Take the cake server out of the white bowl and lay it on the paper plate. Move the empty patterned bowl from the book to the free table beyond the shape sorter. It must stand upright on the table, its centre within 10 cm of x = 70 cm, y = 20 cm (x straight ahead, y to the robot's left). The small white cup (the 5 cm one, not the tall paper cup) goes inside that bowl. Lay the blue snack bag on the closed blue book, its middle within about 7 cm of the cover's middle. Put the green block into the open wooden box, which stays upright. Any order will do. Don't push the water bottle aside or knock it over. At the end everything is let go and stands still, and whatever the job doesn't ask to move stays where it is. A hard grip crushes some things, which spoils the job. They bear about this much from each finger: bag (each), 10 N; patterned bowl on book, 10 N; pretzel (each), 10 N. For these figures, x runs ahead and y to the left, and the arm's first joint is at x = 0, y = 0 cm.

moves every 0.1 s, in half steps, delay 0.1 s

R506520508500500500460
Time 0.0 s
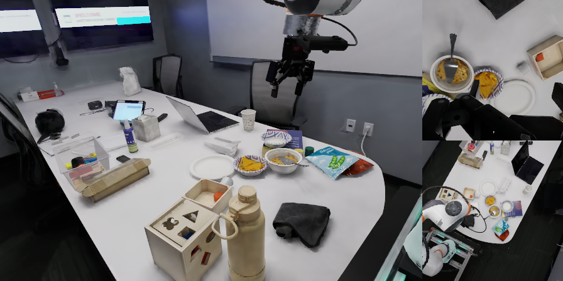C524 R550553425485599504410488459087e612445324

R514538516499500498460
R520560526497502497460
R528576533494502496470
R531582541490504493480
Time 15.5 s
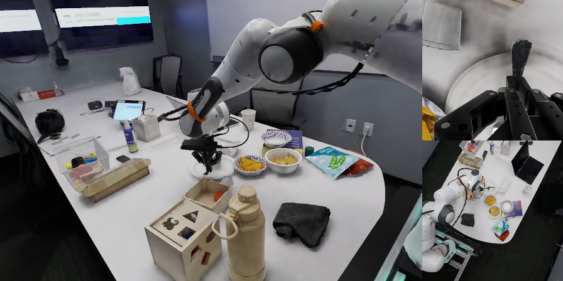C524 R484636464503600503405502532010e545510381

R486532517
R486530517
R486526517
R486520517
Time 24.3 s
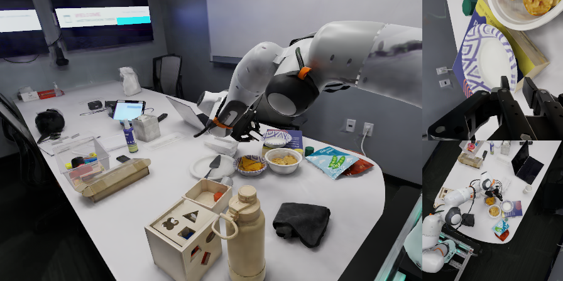C524 R545620503570566526438575477024e550526389

R497506503
R496502500
R495500498
R496500500
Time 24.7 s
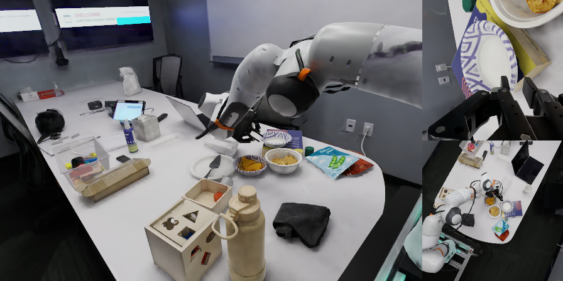C524 R545621503570566527438575476024e550527389

hold
hold
hold
hold
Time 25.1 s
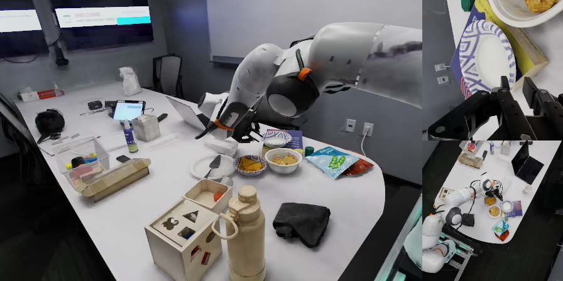C524 R545621503570567527438575475024e550527389

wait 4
R512508501
R523518507
R531530510
R534538513
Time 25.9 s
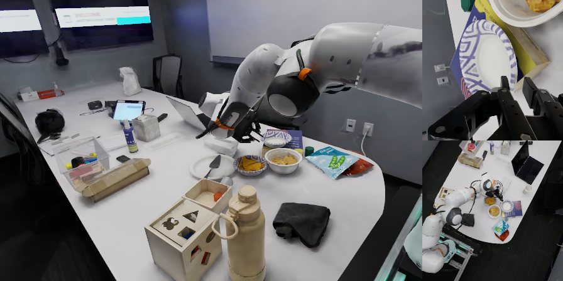C524 R546622503570567526438574476024e551527389

R529540515
R520536515
R511528515
R506522513
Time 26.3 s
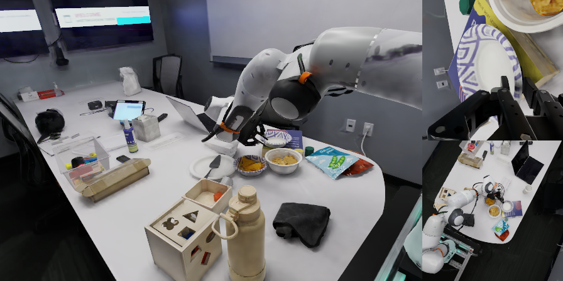C524 R552627504571566525438575476024e553530391

R506518513
R506518513
R508520514
R506518513
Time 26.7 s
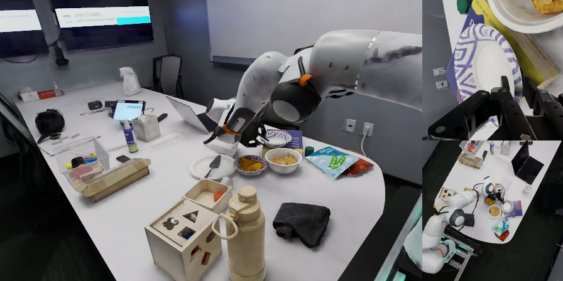C524 R553629505571566525438575476024e554532391

R503516512
R500514511
R498510510
R498508510
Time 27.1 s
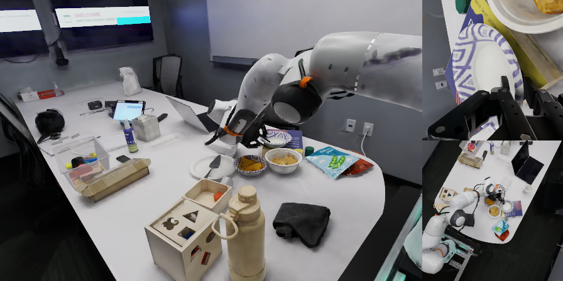C524 R554630505571566525438575476024e554533392

R497506508
R497506508
R499506507
R500506504
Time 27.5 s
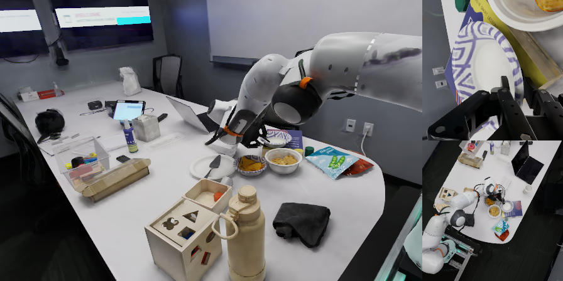C524 R554630506570567525438575476024e555533392

R500506504
R501506502
R501506502
R500506500
R500506500501500502489
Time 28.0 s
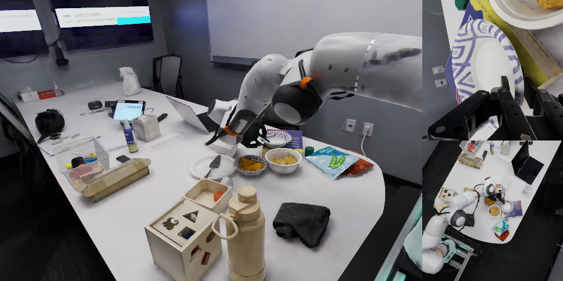C524 R554630506570567526438575476024e555533392

R500506500501500502489
R502506499501500502491
R503498497
R503498497
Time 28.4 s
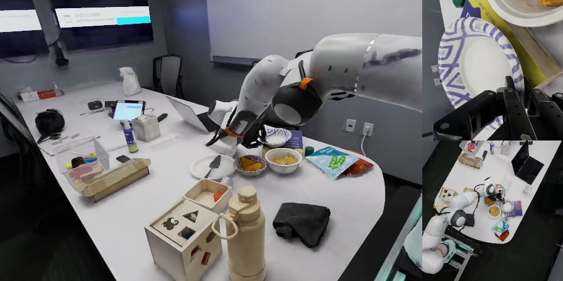C524 R553631507569567527438574475013e555534392

R503498497
R503498497
R503498497
R503498497
R503498497
R502498495
R502498495
R502498495
R499498494
R499498494
R499498494
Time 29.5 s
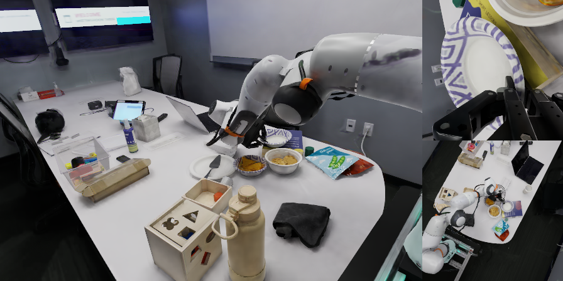C524 R554632507569567527437574476012e555533392

R499498494
R498498495
R496498495
R497498497
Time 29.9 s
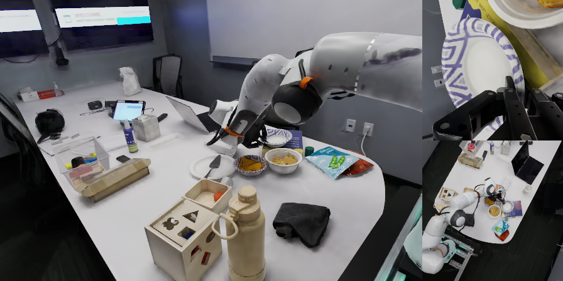C524 R554632507569567526437574476012e555533392

R497498499
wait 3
R498486501
R498474501
R498454501
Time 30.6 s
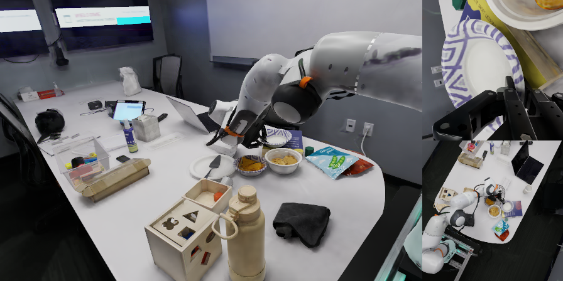C524 R554631506569567526437574476012e554532392

R501438502
R503446503
R506462504
R508480503
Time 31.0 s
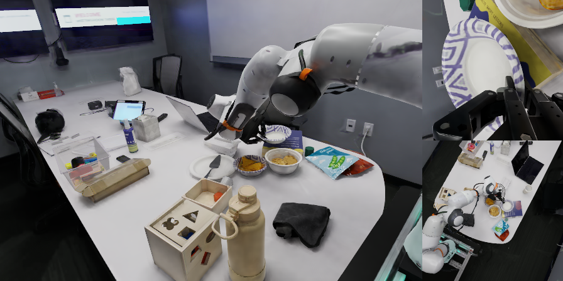C524 R553625506569568526436573477012e553527391

R509490505
R507494506
R506494508
R504492509
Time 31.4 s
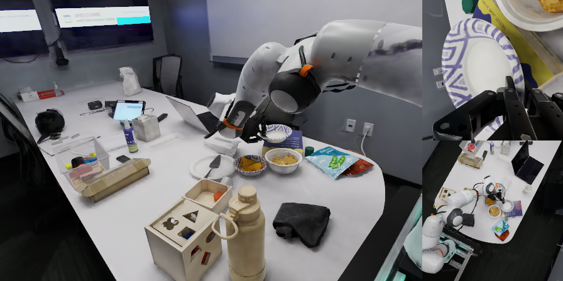C524 R553624506569568525436573477012e553526391

R503492507
R502492505
R502494504
hold
